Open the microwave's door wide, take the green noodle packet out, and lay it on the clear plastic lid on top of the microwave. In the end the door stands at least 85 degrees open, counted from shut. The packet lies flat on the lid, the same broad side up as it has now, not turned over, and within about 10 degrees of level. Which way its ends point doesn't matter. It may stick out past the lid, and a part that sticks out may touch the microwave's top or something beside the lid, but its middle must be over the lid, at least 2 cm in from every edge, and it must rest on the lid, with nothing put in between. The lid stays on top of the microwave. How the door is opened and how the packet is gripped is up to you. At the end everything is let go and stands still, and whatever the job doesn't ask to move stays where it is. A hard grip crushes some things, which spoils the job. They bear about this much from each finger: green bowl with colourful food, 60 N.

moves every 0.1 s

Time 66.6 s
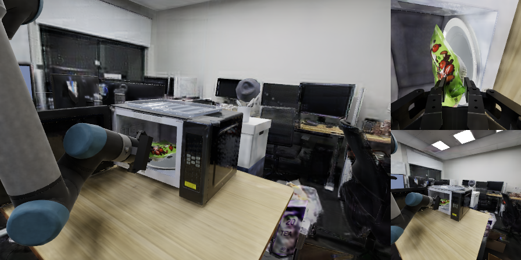C514 R465568422531542585486591461026

R471485459492506504490
R464481450490508505490
R459474443488510506490
R455469438487511507490
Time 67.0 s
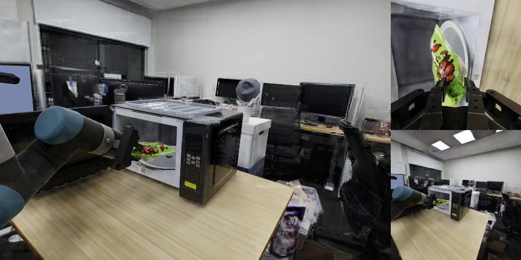C514 R458563410534549580480587455026

R452463435485513508490
R449458432485515509490
R450451433485516508490
R451445434487516508490
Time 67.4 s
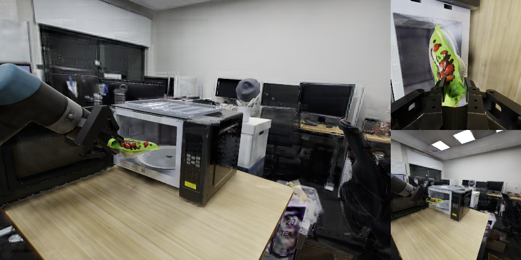C514 R447552395539561569468579448026

R458437440490515506490
R464429445494514504490
R474420456500512500490
R482413464504510496490
